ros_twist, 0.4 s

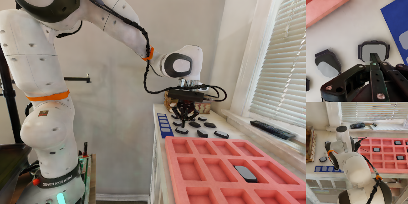R 507 -40 40, 2 -1 -100, -64 77 -1, 1. Camera 150 -474 286, 39 89 -26, 92 -38 7

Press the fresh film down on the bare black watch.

twist: {linear: {x: 0.000, y: 0.001, z: -0.021}, angular: {x: 0.00, y: 0.00, z: 0.00}}
gripper: {position: 0.000}
